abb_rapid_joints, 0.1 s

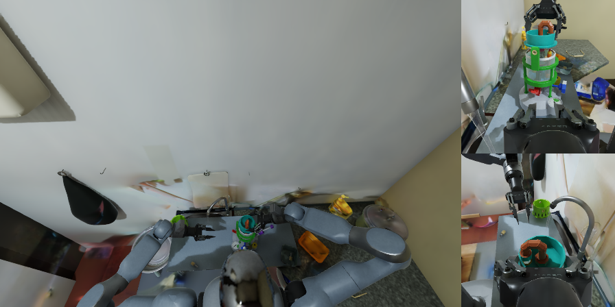R joints 87 34 -131 121 83 -3 -30, 381 -75 294, 14 74 -66, 98 -20 -1, 86. L joints 38 -14 6 -110 -47 8 58, 359 126 220, 5 -87 -50, -100 -6 0, 34. Camera -41 38 1313, 70 -3 -72, -5 -100 -1
T_ROB_R: MoveAbsJ [86.6,34.0,-131.0,121.2,83.1,-3.5,-30.3], vmax, fine, tool0;
T_ROB_R: g_MoveTo 86.1;
T_ROB_L: MoveAbsJ [38.1,-14.1,5.8,-109.9,-47.3,7.6,58.0], vmax, fine, tool0;
T_ROB_L: g_MoveTo 34.4;

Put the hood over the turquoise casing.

T_ROB_R: MoveAbsJ [85.1,34.4,-131.1,121.0,82.5,-2.7,-29.5], vmax, fine, tool0;
T_ROB_R: g_MoveTo 71.1;
T_ROB_L: g_MoveTo 34.3;
